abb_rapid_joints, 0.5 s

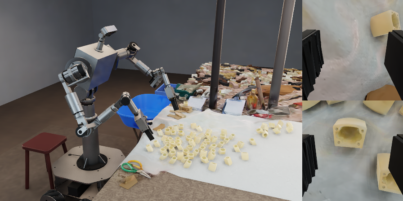R joints 141 -73 -80 -104 25 101 -1, 448 -257 79, 45 21 -87, 43 -91 0, 56. L joints 16 71 -43 -95 -30 87 -85, 498 143 114, 45 -25 -86, 10 -94 32, 48. Camera 967 -1676 858, -32 88 -34, 94 34 0
T_ROB_R: MoveAbsJ [141.0,-72.7,-79.9,-104.5,24.5,101.1,-0.7], vmax, fine, tool0;
T_ROB_R: g_MoveTo 56.0;
T_ROB_L: MoveAbsJ [15.5,71.2,-43.4,-95.5,-29.8,87.1,-84.8], vmax, fine, tool0;
T_ROB_L: g_MoveTo 48.3;

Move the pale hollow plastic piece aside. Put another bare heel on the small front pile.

T_ROB_R: MoveAbsJ [141.0,-72.5,-80.0,-104.4,24.6,101.0,-0.5], vmax, fine, tool0;
T_ROB_R: g_MoveTo 55.4;
T_ROB_L: MoveAbsJ [-1.0,98.1,-41.5,-56.2,-28.3,91.0,-109.7], vmax, fine, tool0;
T_ROB_L: g_MoveTo 48.0;
